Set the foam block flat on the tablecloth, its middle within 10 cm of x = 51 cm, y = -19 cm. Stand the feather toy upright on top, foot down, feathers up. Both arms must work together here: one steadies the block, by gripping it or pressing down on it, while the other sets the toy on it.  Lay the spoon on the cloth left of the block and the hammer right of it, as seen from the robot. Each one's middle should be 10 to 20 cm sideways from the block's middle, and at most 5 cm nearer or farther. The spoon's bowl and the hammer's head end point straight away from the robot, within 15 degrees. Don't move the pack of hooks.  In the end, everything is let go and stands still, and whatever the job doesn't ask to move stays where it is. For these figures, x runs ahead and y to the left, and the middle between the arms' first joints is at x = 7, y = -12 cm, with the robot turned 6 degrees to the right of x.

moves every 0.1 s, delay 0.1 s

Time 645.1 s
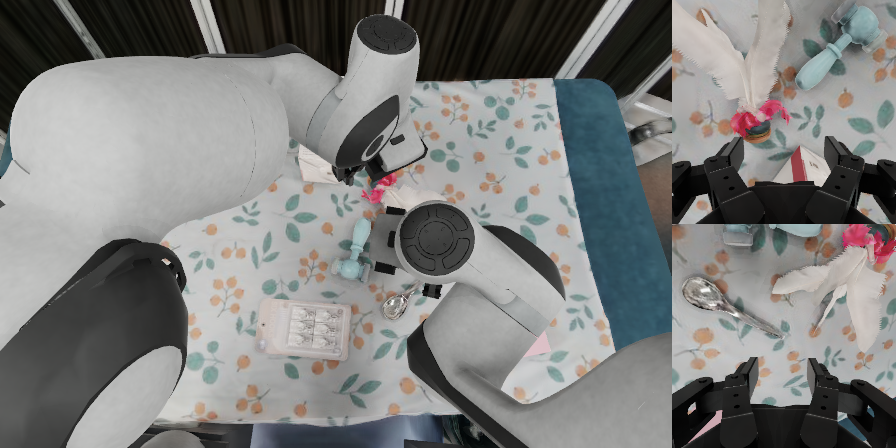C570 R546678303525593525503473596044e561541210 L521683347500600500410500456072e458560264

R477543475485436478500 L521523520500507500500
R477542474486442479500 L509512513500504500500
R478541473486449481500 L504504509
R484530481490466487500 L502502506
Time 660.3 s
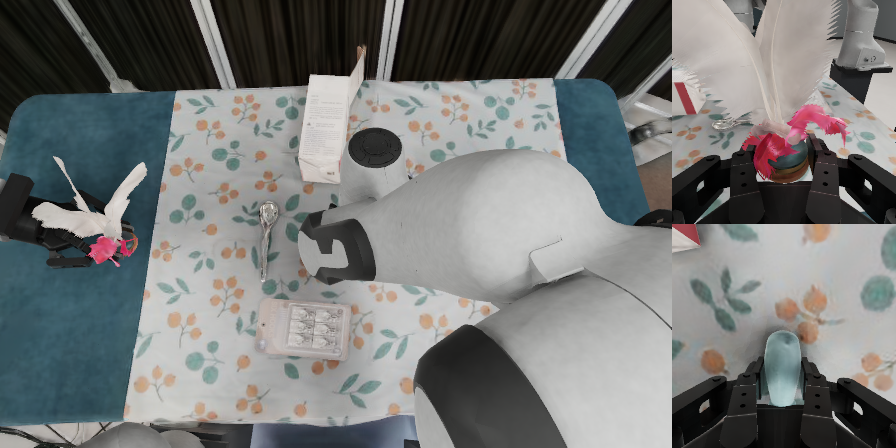C570 R515706324500600500596500472029e540558252 L413676310593532484483500401040e400563261

R501498499
R501498499
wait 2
R502484497500509500490
R502470495499517499490
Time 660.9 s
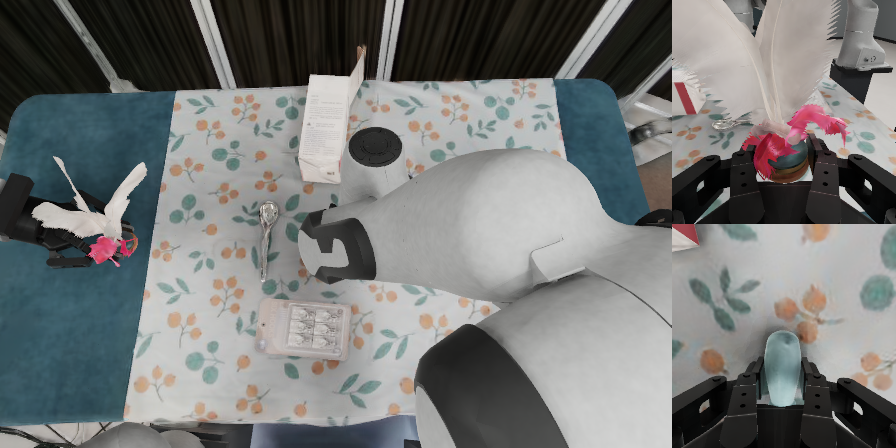C570 R516706324500600499596500471029e540557251 L413676310593532484483500401040e400563261

R505454493500536499490
R507443492500552499490
R512443488501562499490
R517447484502567499490
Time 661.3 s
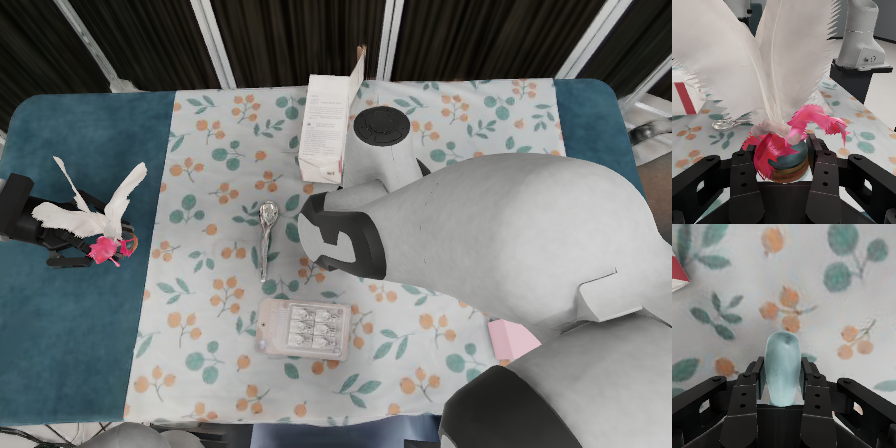C570 R518693324500600498575499434029e543552244 L413676310593532484483500401040e400563261

R523457480502569499490
R528465477501571499490
R534478474501571498490
R537486472501572498490
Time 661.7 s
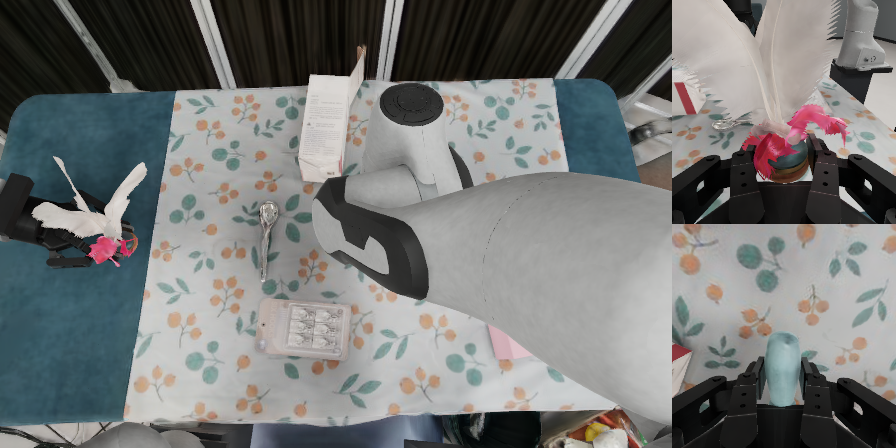C570 R526680320499600499505499400029e550546232 L413676310593532484483500401040e400563261

R539501471501573498490
R540511471501573498490
R539526474501574497490
R537537477502574497490
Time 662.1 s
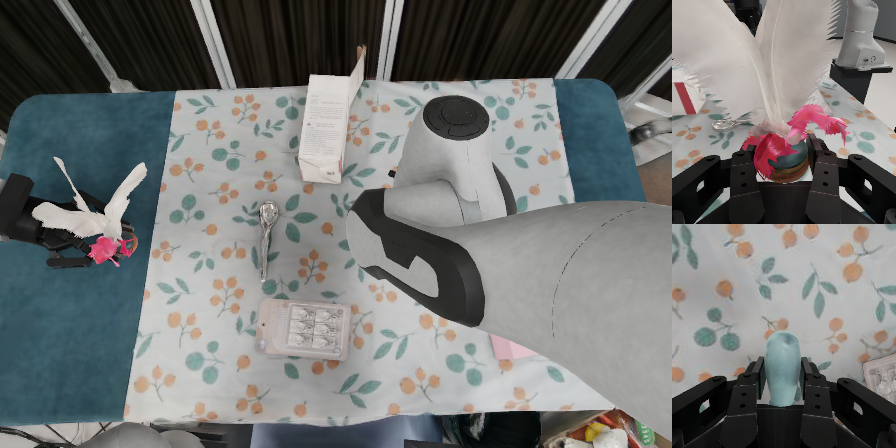C570 R536682314499600497443497418029e553544229 L413676310593532484483500401040e400563261

R525545481502571497490
R515550486503567497490
R504548496503556498490
R498543505504546498490
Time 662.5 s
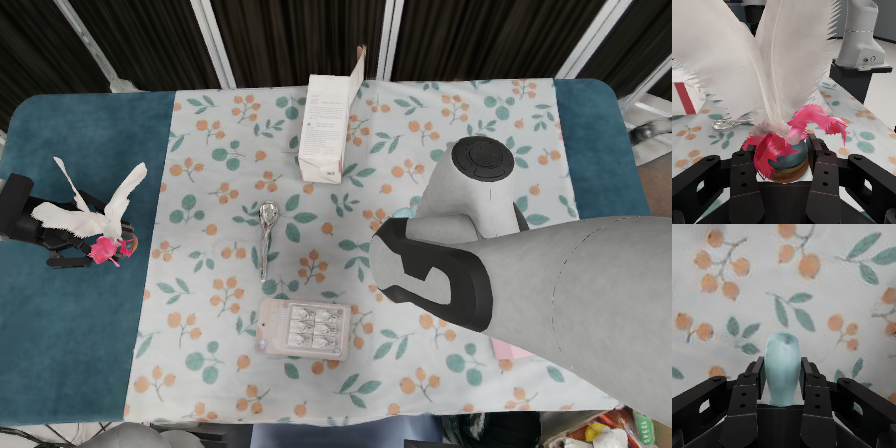C570 R543695308498600497403498477029e552546234 L413676310593532484483500401040e400563261

R498536509504533498490
R499531509503524497490
R500524509503514497490
R500518508503507498490
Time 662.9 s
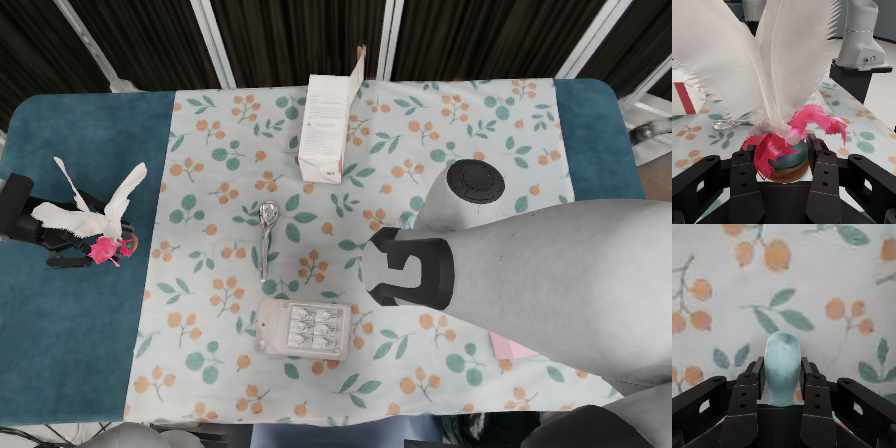C570 R543702308498600498400498498029e548549240 L413676310593532484483500401040e400563261

R499512507503504498490
R499508506502503498490
R500506507502503498490
R501505507503503498490
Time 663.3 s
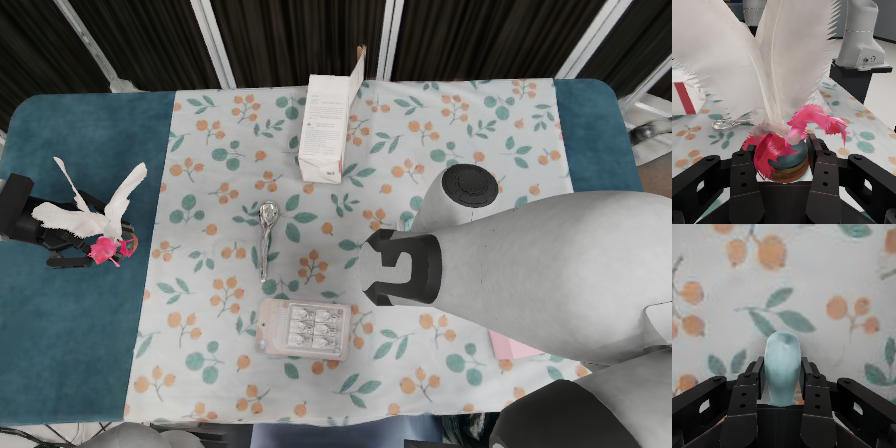C570 R543704308499600497400499499029e547550242 L413676310593532484483500401040e400563261

R501505506502503498490
R501505506502503498490
R501505505502502499531
R500505504502501499531
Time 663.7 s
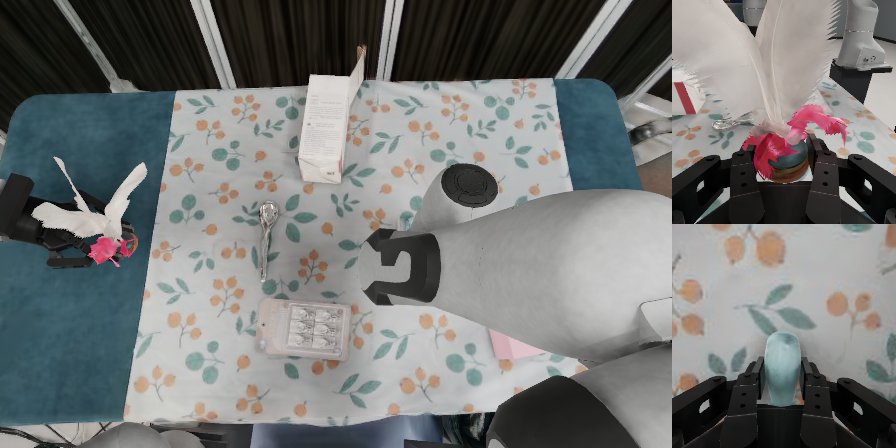C570 R543705309500600499400500502034e546551243 L413676310593532484483500401040e400563261

R499503502501501499531
R499501501501500500523
R499500500500500500514
R499499500500500500505
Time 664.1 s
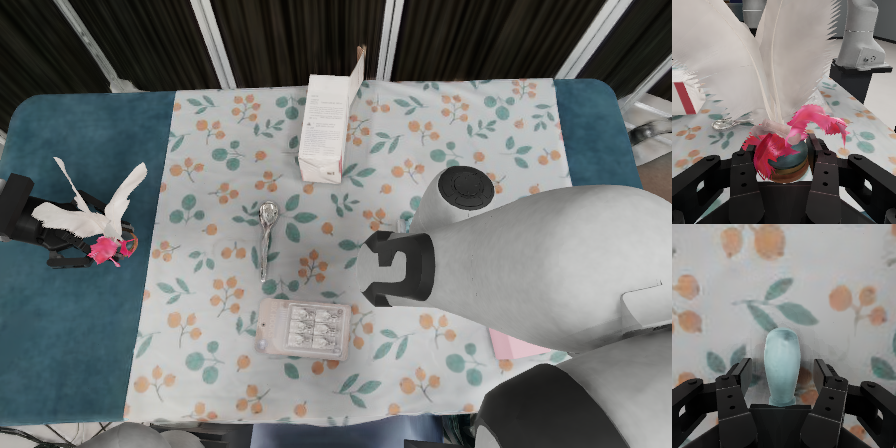C570 R543706310500600500400500502061e546551244 L413676310593532484483500401040e400563261

hold
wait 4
R500486497
R501473494498500500500
R516460495490498500525
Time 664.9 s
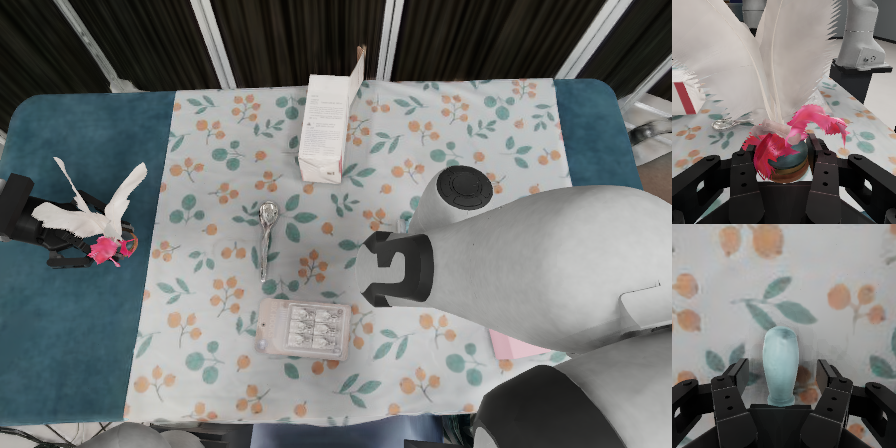C570 R543704310501600499400501502062e547550242 L413676310593532484483500401040e400563261

R531449495482496501525
R546458488471495501521
R555471481464493501513
R555485477460491502500
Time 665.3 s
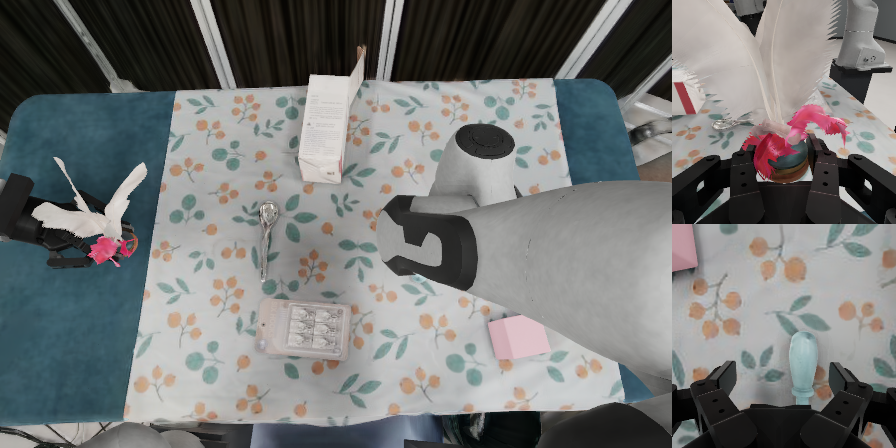C570 R555692305501596471400501499085e551549241 L413676310593532484483500401040e400563261

R553494477458490502500
R552501480456489503500
R553504482455489504500
R555506480456490505500
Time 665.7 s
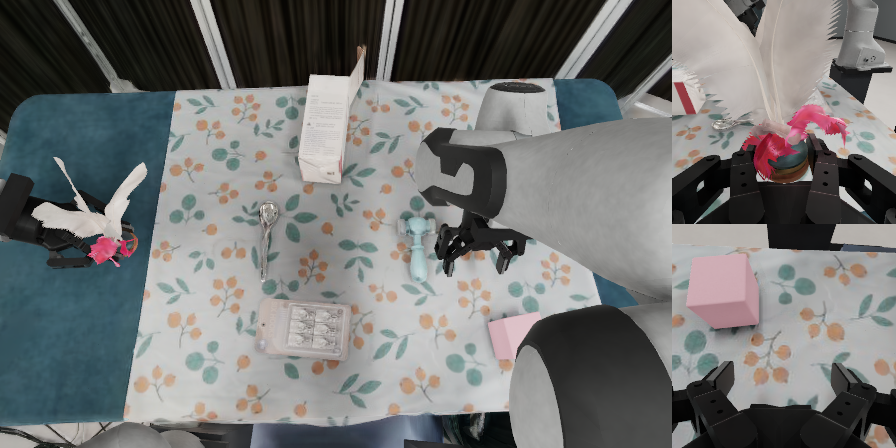C570 R568690298503579438400498493085e551556252 L413676310593532484483500401040e400563261

R557508477456491506500
R544511475465494506500
R531513474473496506500
R516510479483497506500
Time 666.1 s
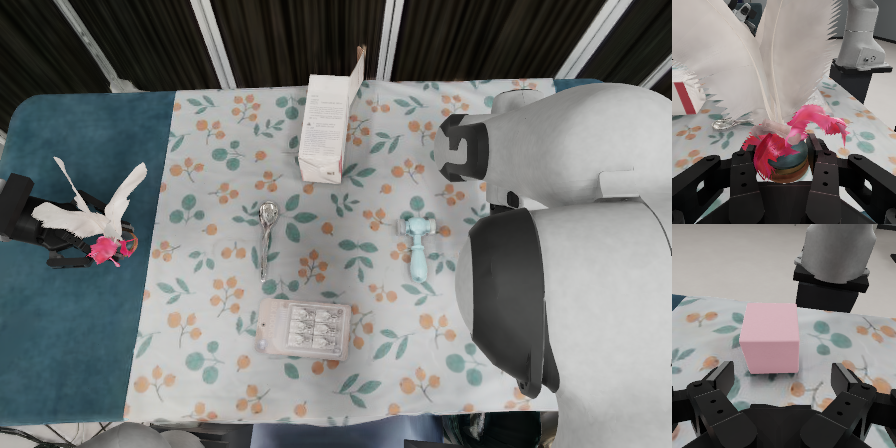C570 R583694288505550414401492490085e551570268 L413676310593532484483500401040e400563261

R507505483490497505500
R502498491495497505500
R501494496497498505500
R501492497497499505500
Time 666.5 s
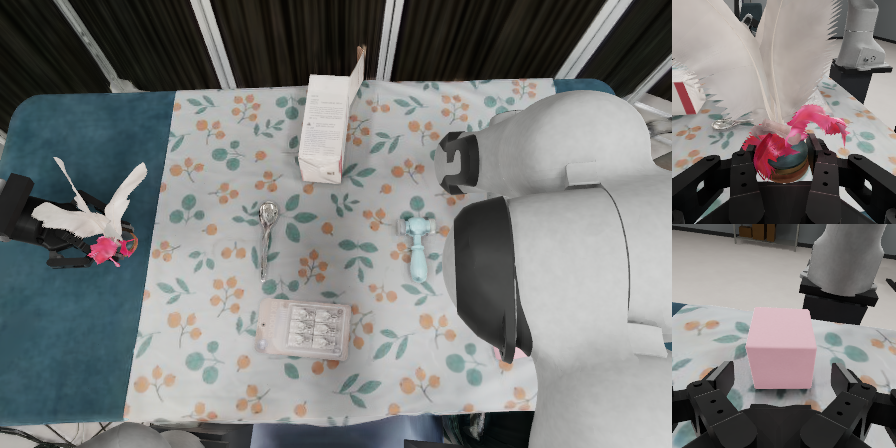C570 R583697285506546411401491489085e551575272 L413676310593532484483500401040e400563261

R502492497497499505500
R502492497497499505500
R502492497498499505500
R502493499498499504500
R502495499
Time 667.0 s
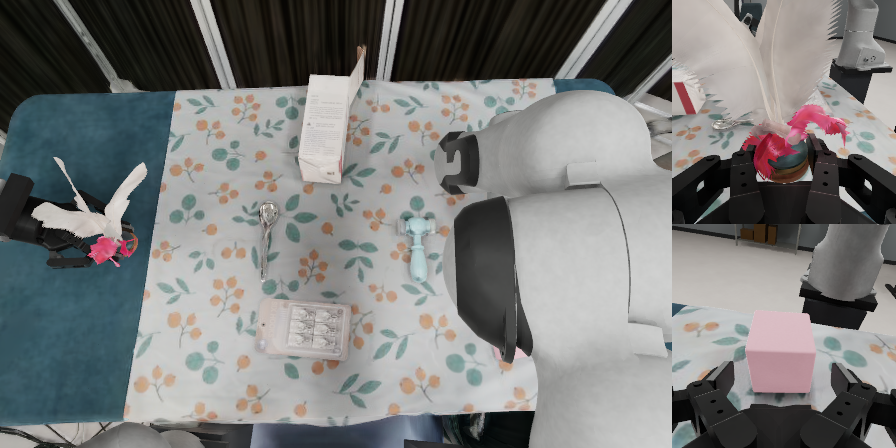C570 R584695285506544410401488488085e551575272 L413676310593532484483500401040e400563261

R501496500
R499498500
hold
hold
